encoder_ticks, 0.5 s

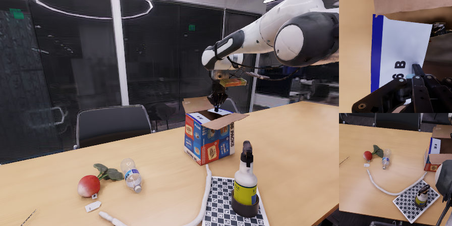R joints -5 44 -9 -63 8 110 -18, 758 -147 247, 4 0 -100, -5 100 0, 0. Camera 56 434 501, 88 -38 -29, -40 -92 -2
1986,2553,1941,1333,2141,3300,1840,0

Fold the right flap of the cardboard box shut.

1987,2576,1940,1364,2142,3292,1841,0
